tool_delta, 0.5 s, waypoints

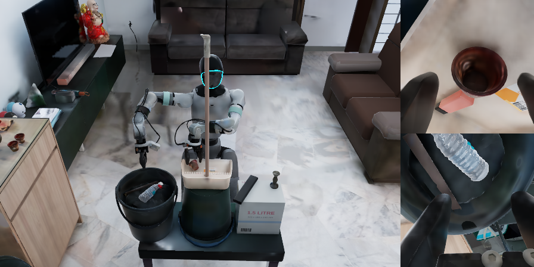R -277 1054 1227, 7 91 -41, 15 -42 -90, 51. L -34 1108 1316, -5 94 -35, 80 25 54, 72. Camera 1900, 0 58 82, 100 0 0

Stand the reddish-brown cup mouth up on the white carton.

R500500499500500500501 L502502512499499501444
